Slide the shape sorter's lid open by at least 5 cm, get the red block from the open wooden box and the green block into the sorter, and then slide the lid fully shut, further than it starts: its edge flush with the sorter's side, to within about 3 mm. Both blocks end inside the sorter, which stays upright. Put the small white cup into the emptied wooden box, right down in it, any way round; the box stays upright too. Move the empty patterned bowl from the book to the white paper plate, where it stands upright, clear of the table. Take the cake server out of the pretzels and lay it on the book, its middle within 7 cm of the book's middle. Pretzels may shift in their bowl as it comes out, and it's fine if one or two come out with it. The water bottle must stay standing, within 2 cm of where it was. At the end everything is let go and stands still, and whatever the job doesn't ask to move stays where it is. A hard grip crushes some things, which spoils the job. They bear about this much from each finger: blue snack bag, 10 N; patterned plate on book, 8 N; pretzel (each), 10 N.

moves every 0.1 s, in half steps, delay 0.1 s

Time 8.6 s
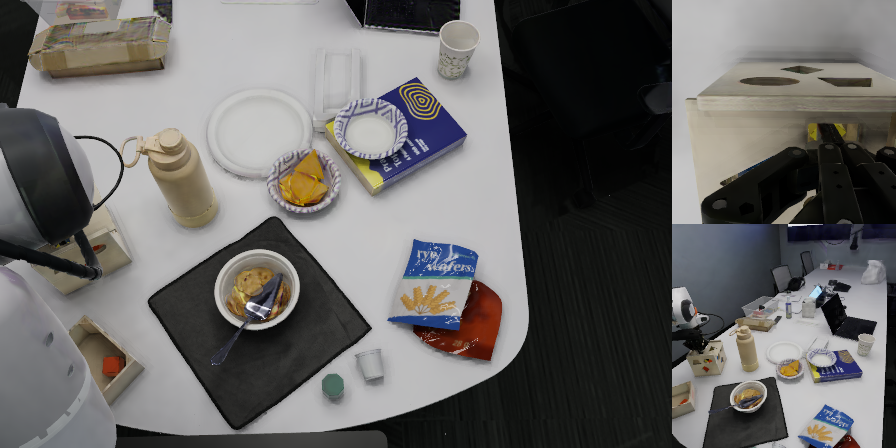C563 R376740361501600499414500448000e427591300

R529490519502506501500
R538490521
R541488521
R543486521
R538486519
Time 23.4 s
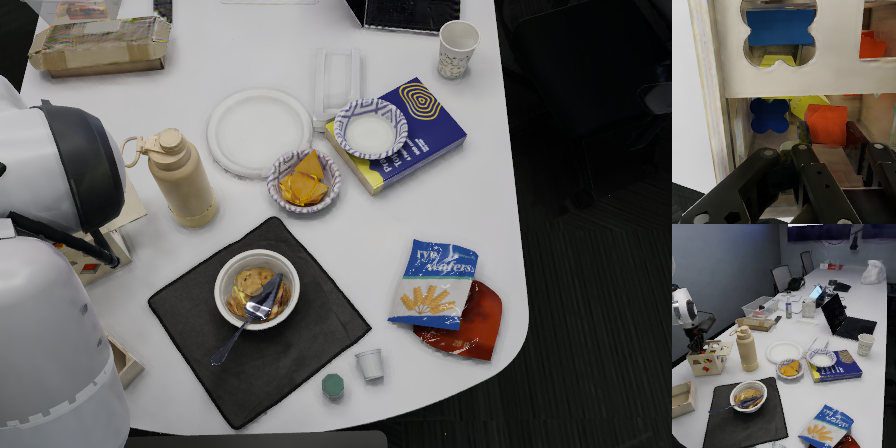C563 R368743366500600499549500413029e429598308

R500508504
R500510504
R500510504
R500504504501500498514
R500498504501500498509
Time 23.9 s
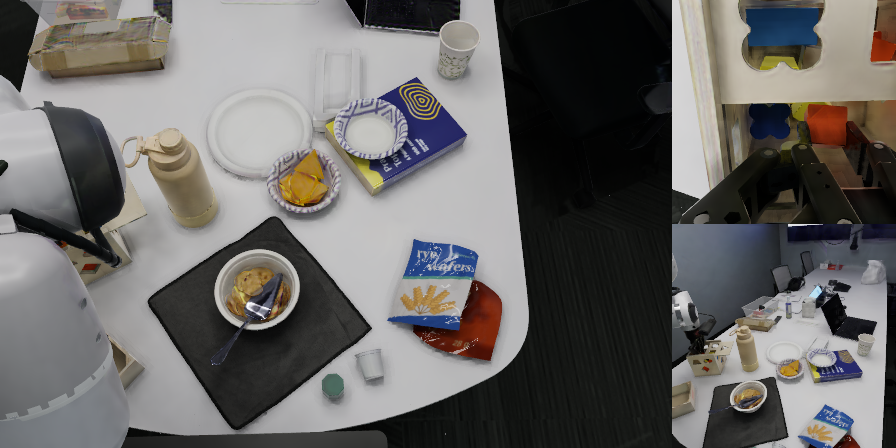C563 R368746366500600499549500413029e429600309

R500494504503500499509
R503490504
R504490502
R504490502
R504490502
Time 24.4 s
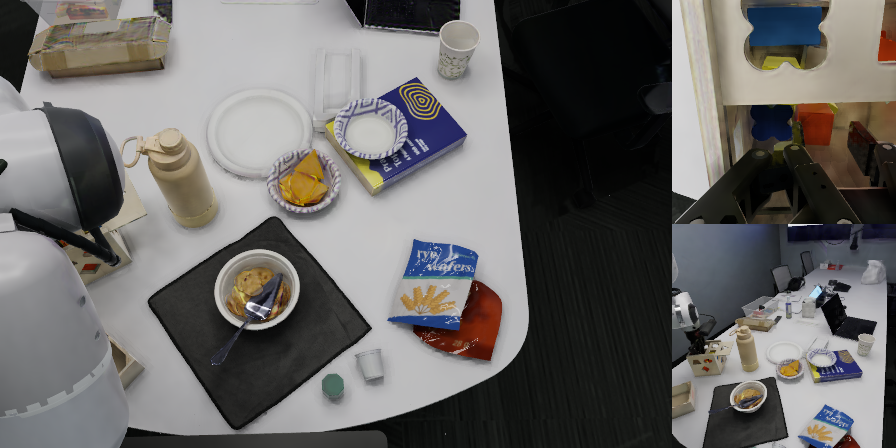C563 R367747367500600500549500413038e428600309

R504490500
R504492500
R504494497
R504496496
R504498493
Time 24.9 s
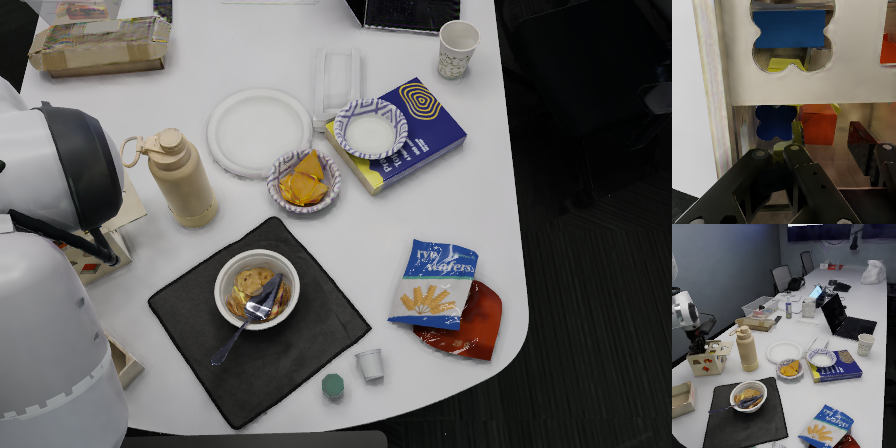C563 R367746368500600501549501413038e428600309

R504500493
R504500493
R503500495
hold
hold
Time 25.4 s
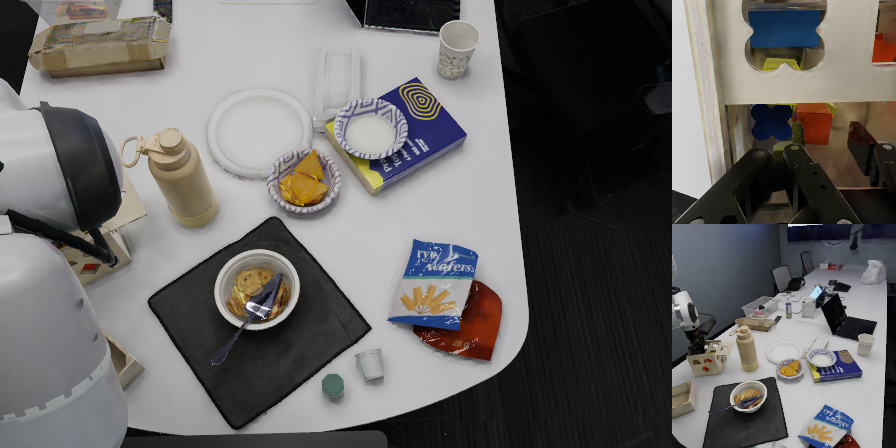C563 R368746367500600500549500413038e428599309

hold
hold
R499468502
R499436502
R509394500499504502486
R520362492496508503486
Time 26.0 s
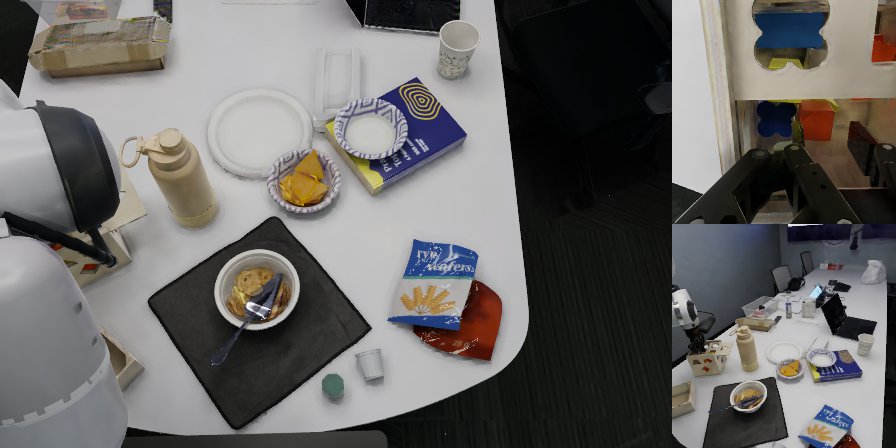C563 R367742368500600502549502413036e429597307

R551382487496518504489
R580414482496524507500
R589452479496526509500
R594474478496530512500
R589482482499532515500
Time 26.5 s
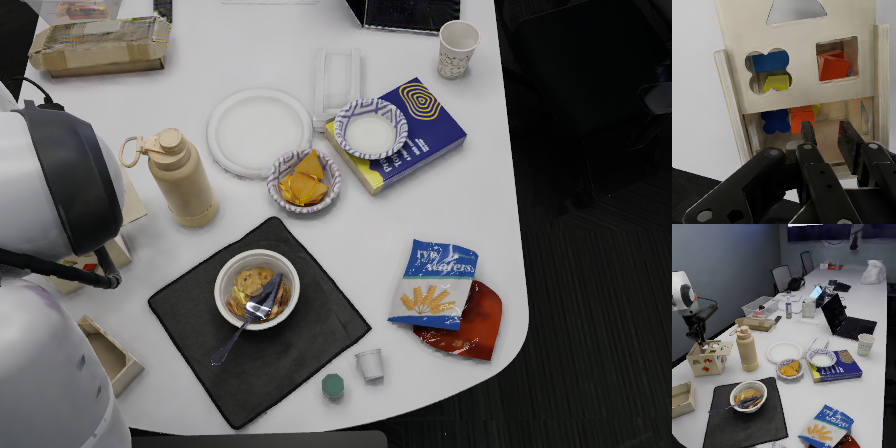C563 R377724368498600503535504406023e436585296

R575484484500528513500
R577482485502530514500
R578478487502532514500
R571478488502530514500
R576478491502530514500
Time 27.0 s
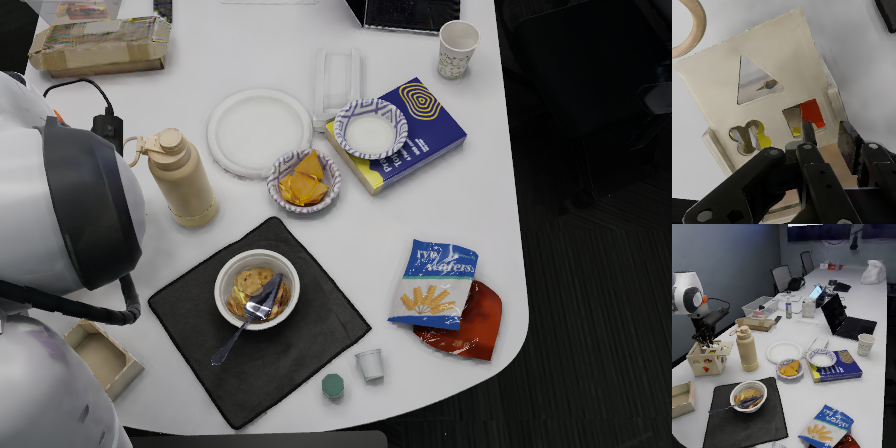C563 R393722367492599506512507401023e442580289

R581478494502532514500
R573482496502528514500
R576484500502528514500
R580484502502530514500
R570486504502526514500
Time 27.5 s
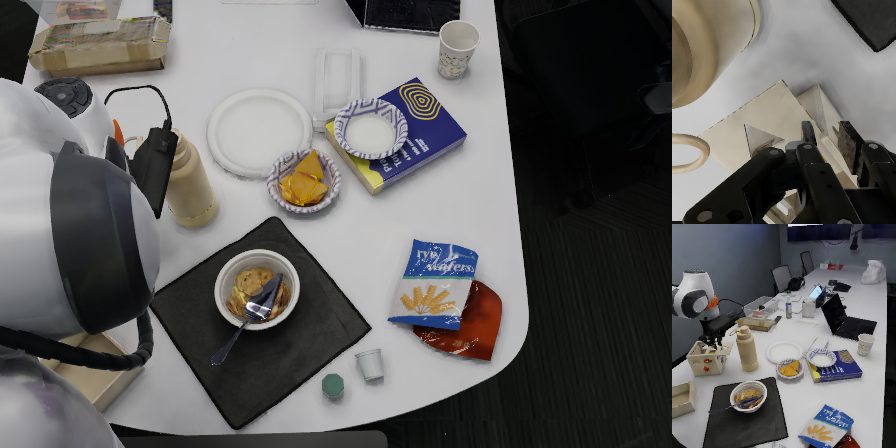C563 R409720366486599509488507401023e446576283

R575486506502528514500
R578488510501530516500
R568490512502526514500
R573492514501528516500
R574492517500530518500
